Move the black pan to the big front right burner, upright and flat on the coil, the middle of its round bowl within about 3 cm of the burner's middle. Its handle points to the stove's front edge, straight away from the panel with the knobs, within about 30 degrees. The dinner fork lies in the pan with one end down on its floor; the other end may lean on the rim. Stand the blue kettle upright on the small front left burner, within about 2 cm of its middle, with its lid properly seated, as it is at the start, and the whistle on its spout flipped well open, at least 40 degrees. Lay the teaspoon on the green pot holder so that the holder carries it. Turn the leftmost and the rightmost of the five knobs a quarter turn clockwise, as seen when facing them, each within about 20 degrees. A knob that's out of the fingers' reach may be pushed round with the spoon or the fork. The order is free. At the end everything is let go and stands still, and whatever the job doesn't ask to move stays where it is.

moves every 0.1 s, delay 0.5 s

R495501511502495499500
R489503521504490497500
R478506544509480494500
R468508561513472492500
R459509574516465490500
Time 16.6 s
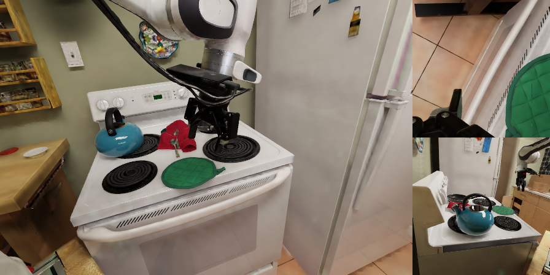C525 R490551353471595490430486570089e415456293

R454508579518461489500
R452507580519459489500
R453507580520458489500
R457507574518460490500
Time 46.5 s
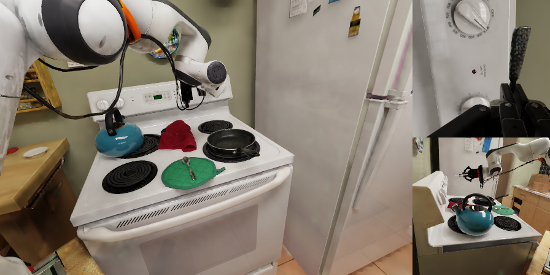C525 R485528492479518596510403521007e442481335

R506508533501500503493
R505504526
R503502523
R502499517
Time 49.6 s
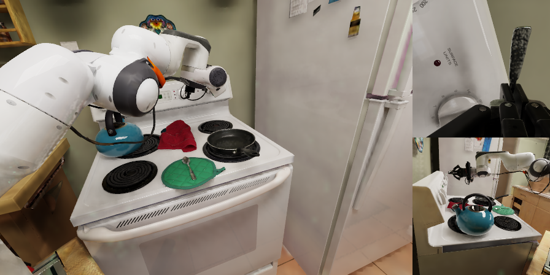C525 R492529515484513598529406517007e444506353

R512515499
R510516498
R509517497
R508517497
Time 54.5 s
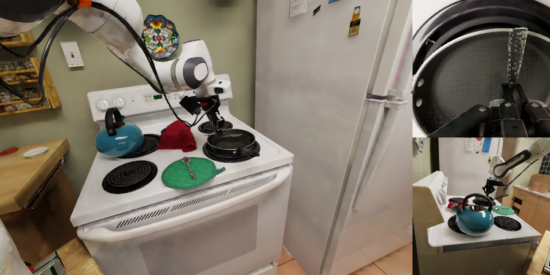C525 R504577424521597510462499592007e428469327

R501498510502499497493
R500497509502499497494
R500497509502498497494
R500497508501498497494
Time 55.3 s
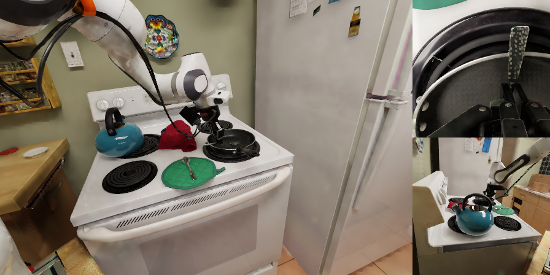C525 R504583423522597510461500592006e429470328

R499497505
R500497503
R501497502
R502497501
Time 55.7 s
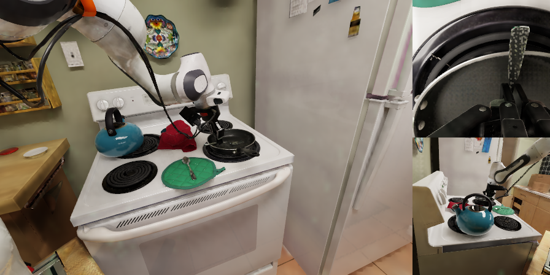C525 R504583424523597510460500592006e429470328

R502497501
R502497501
R502497501
R502497501
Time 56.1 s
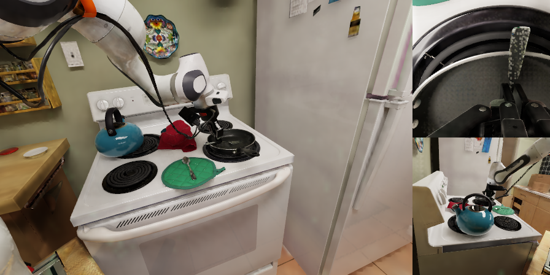C525 R504583425523597511460499591006e428470329

R502497501
R501497500
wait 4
R500500498500501500524
R500500499500501500524
R500488499500500500523
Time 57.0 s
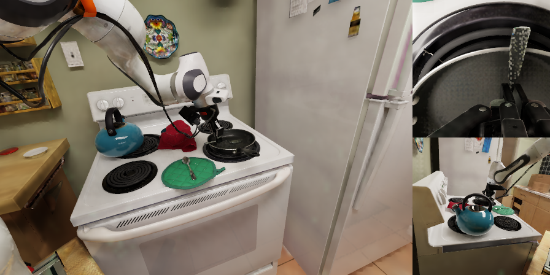C525 R504582425524596511460499591006e428470329

R500477499499500500513
R495455499499498500540
R489436498499496500540
R466429499498488501540
R445429500497480502540
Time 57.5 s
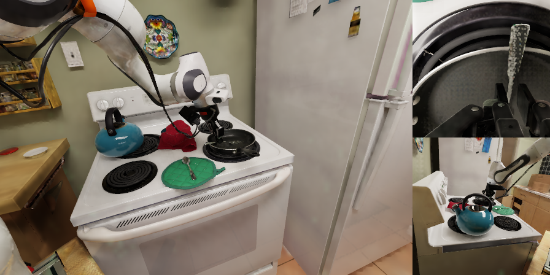C525 R504582425524596511460499592026e428470328

R426436500495473503538
R417443500495470503529
R414448500494468503520
R414451499495467504511
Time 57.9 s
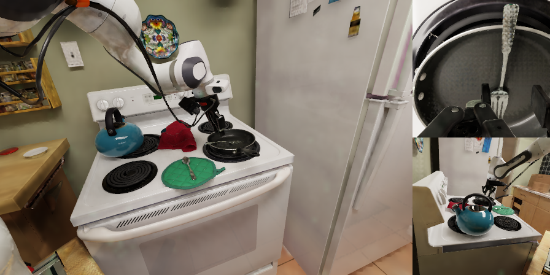C525 R504568426524597511458500591051e426467324

R415452498495467504500
R416451499495467505500
R415452501494466505500
R414454503494466505500
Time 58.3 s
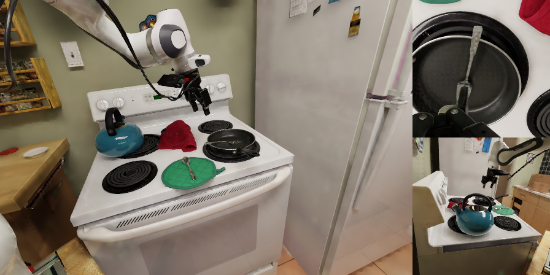C525 R482548428519597511436504577087e419462315

R412459505494465505500
R411463506494464505500
R410468507494463505500
R409472508494463506500
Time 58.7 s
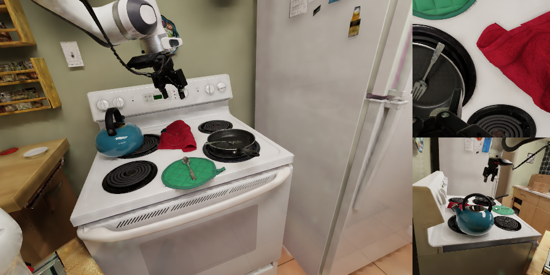C525 R458533429513599510415506552089e413459309

R413478508494465506500
R417483510494466506500
R435490511495473505500
R451495512496478504500
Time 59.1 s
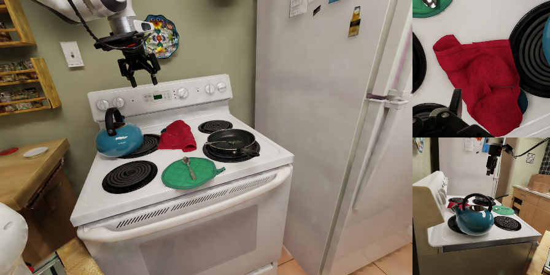C525 R431521430508600506402506520089e409458307

R471499510498486504500
R484500508499491504500
R491500506499495503500
R492500504499496503500
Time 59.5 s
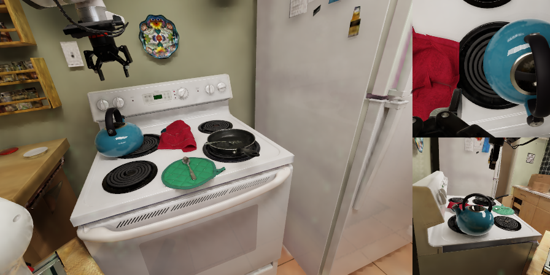C525 R407513430503600502401504488089e406459309

R492500504500496503500
R492500504500496503500
R494501503500497502500
R495501503
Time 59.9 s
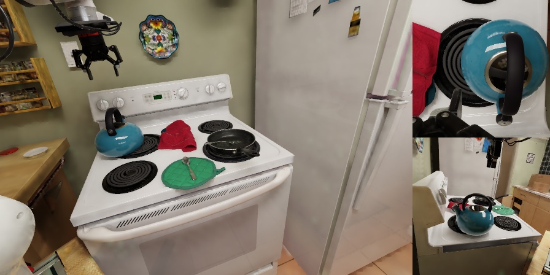C525 R401513431502600501402503479089e406459312

R497501502
R498500501
hold
hold
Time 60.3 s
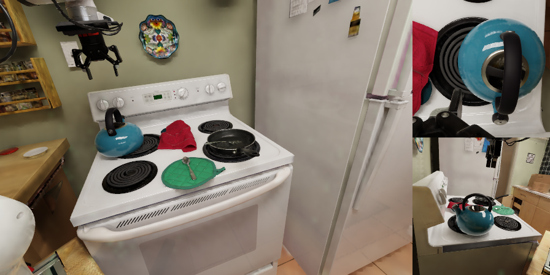C525 R400513432501600500403501477089e406460313

hold
hold
hold
R497509503500501500473
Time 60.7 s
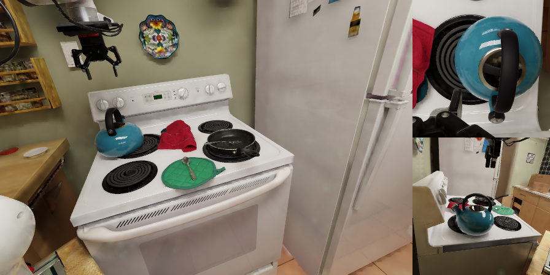C525 R399513433500600500403500476089e406460314

R494518507500501500473
R486538516500502500476
R480555524501504500486
R478566527501505500500
R480570525501505499500
R489564517501504499500
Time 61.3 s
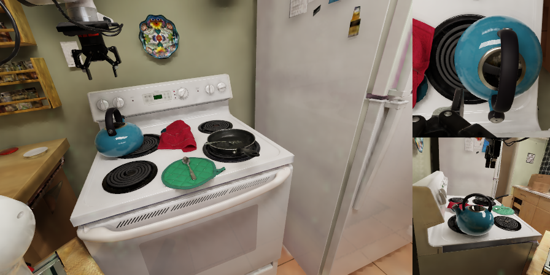C525 R399514433500600500403500475076e406460315

R496556509502503498500
R502542503502502497500
R504531499503502497500
R504517498503502497500
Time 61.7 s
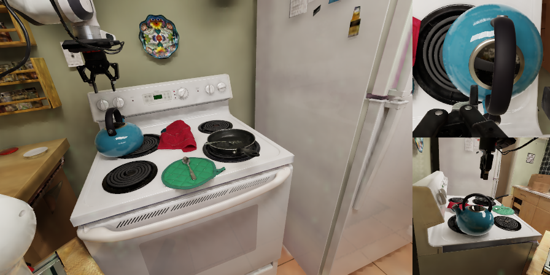C525 R392530440498600499403498477061e406463321

R504509497503502497500
R504504497503502497500
R505502498503502497500
R505502497503502497500
